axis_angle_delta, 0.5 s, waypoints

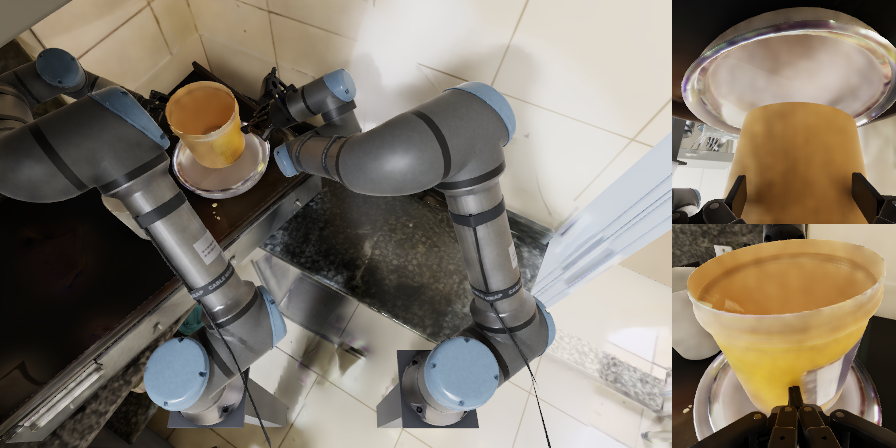R 626 213 348, 6 84 -53, 100 -7 0, 0. L 635 383 345, -5 -83 -56, 100 -6 0, 88. Camera -109 -37 1134, 49 1 -87, 0 -100 -1

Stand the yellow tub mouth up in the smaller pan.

right position: 0.0 0.8 -0.4; rotation: -0.28 -0.29 0.91 1.0
left position: -0.2 0.2 -0.4; rotation: 0.54 -0.47 0.70 0.8; gripper: 8.7
